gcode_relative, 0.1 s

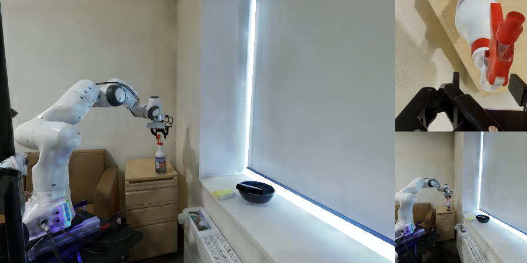R 847 131 281, 39 15 -91, -36 93 0, 65. Camera -390 -822 528, 88 45 -12, 45 -89 2

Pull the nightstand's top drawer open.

G91 G1 X0.2 Y-0.2 Z0.4 A0.0 B0.0 C0.0 S65.1
